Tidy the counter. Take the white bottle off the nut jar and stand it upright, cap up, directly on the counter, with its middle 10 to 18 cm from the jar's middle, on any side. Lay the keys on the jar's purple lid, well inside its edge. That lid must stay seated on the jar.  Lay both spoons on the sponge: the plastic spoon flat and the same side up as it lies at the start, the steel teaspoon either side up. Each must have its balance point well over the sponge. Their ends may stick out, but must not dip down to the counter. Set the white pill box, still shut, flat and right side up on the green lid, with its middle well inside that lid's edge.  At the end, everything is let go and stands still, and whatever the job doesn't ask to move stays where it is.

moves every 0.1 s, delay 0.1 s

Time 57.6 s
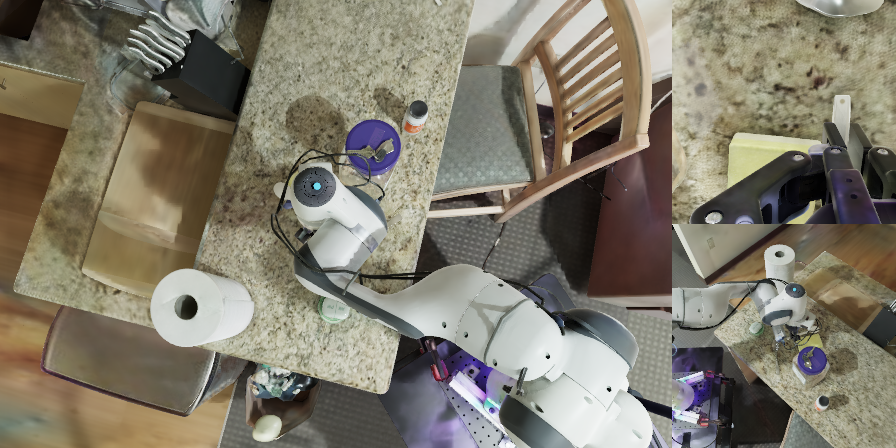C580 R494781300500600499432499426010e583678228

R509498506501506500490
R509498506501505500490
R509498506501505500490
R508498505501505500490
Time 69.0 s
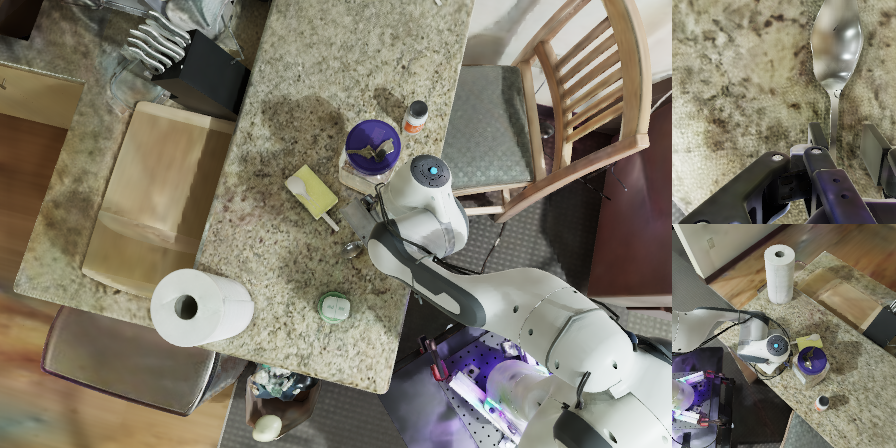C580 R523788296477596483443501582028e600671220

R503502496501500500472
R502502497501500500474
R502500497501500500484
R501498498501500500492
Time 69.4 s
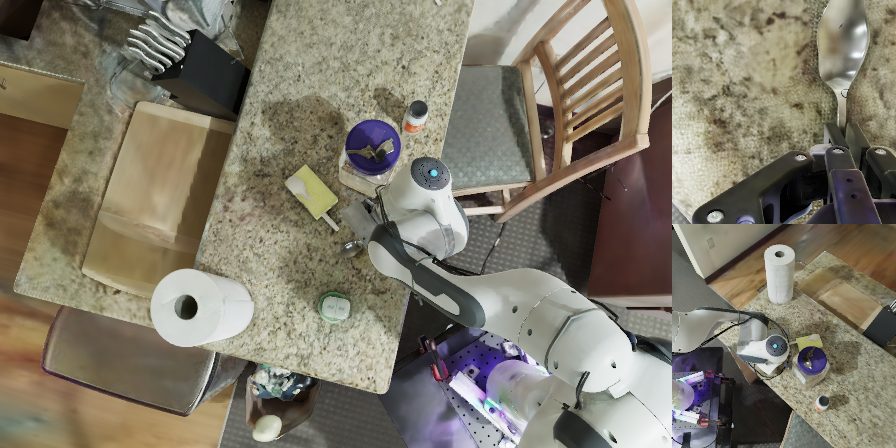C580 R523789296477596484443500582006e600671220

R501498498500500500495
R501498498500500500495
R501498499500500500495
R501498499
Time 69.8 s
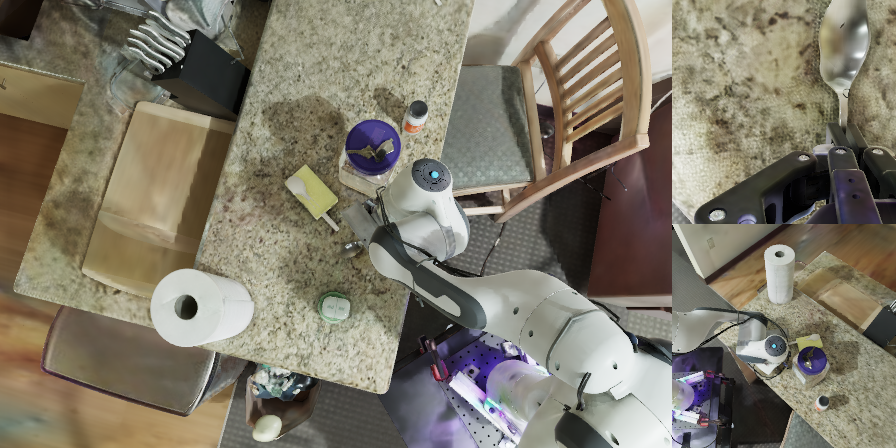C580 R523789295477596484443500582005e600670220

hold
hold
hold
R500493500
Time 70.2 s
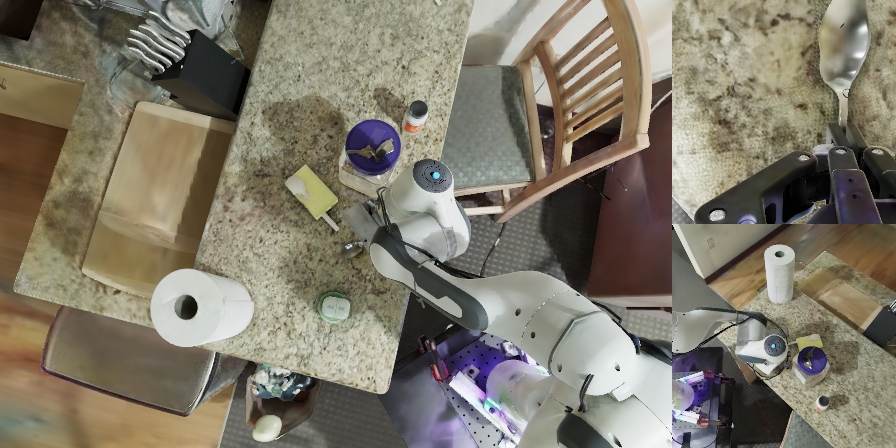C580 R523788295477596484443500582005e601670219

R500485500
R500473500
R501464500
R502469500
R502479501
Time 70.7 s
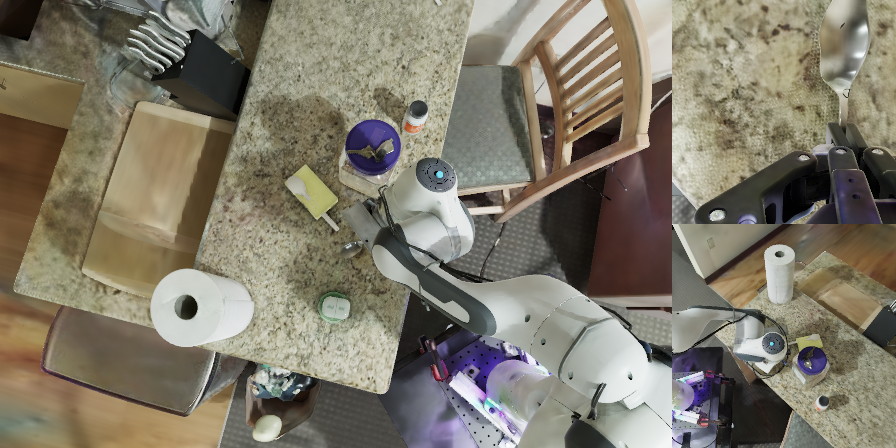C580 R523782295476596485442498582005e603669217

R503490502
R503498503498501497495
R503500503498501497495
R502500504
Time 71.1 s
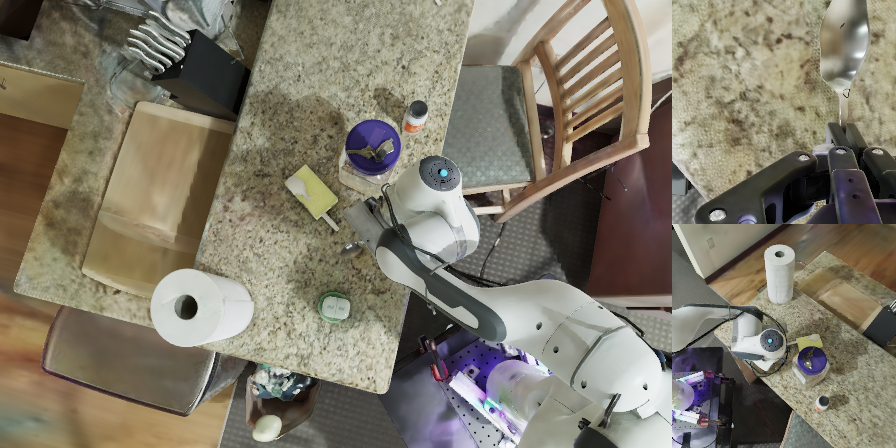C580 R523778294476596485442498582005e606669215

R500500505
R499501504
R498502503
R499502502
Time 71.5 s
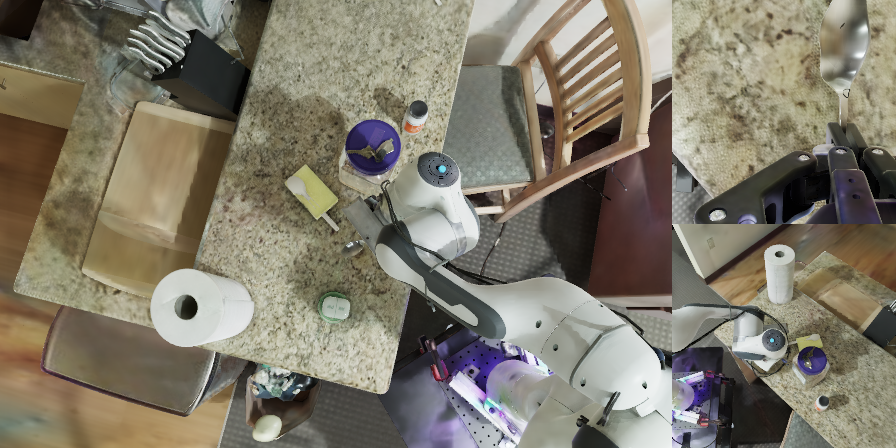C580 R523778295477596484443500582005e605669216

hold
hold
hold
hold
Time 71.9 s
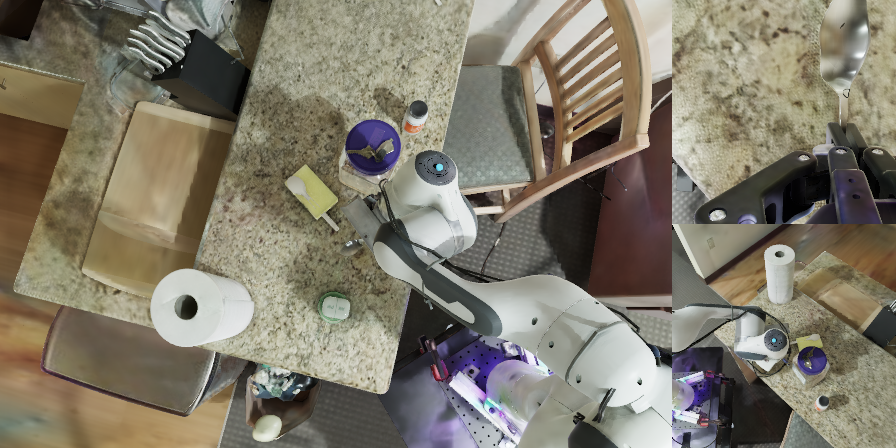C580 R523778295478596484443500582005e604669217

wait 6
R491495498500494500495
R482491497500488500495
R476488497501480500495
R473490499501475500495
R473493501501473500495
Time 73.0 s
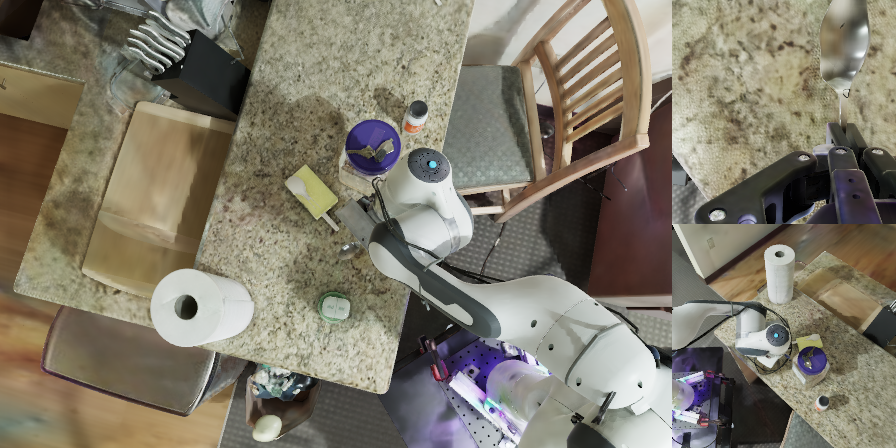C580 R520775294479596482434500575005e603669217

R473496503500472500495
R473497504500471500495
R473497504500471499495
R473496504500470499495
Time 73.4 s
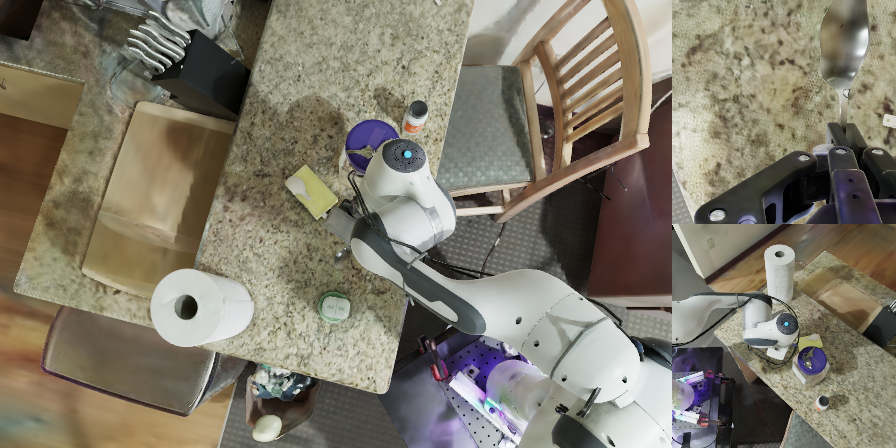C580 R514771293484596477417499555005e598671220

R472496504500470499495
R471496504500470500495
R471496504501470500495
R471496504501470500495
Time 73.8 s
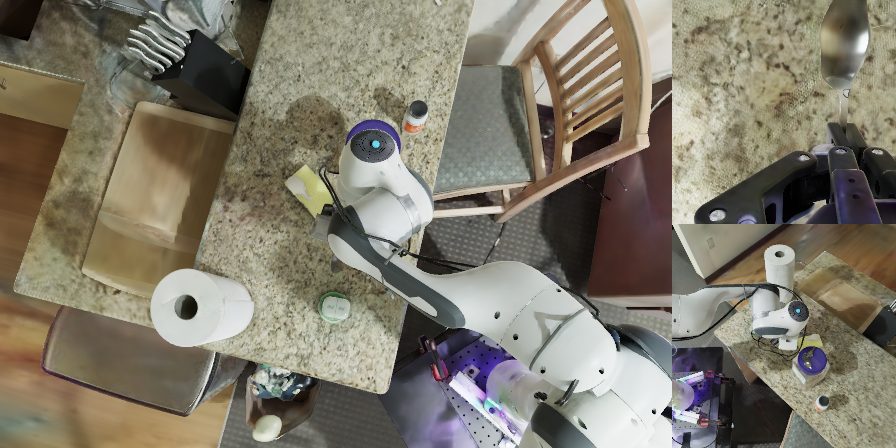C580 R508769292491596473404500529005e592674224

R471495503501470500495
R471495504500470500495
R471495504500470500495
R470495506500470500495
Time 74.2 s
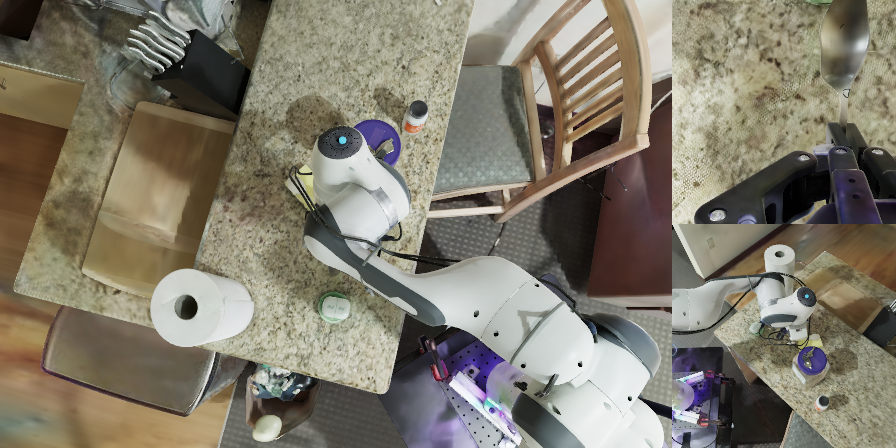C580 R502766291499596472400499501005e586677228

R470496507500470500495
R469496508501470500495
R469496510501470500495
R469496512501470500495
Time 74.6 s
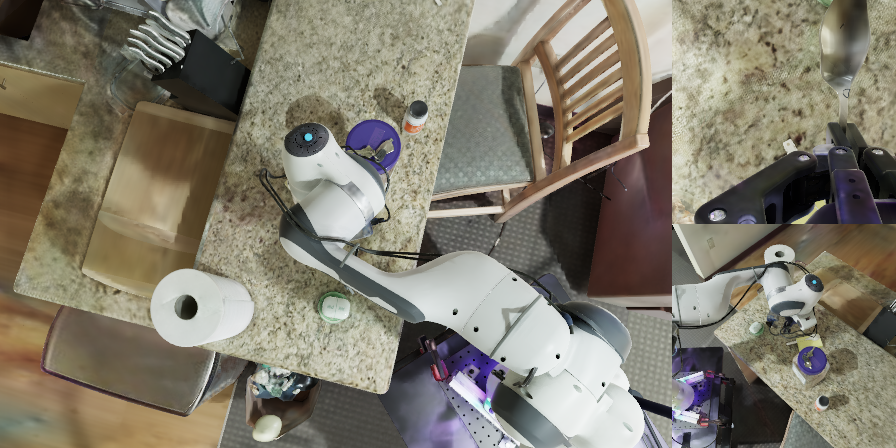C580 R496763292507596473404499473005e580681231

R470497515500470500495
R473498520500470500495
R475500525500470500495
R480503535500477500495
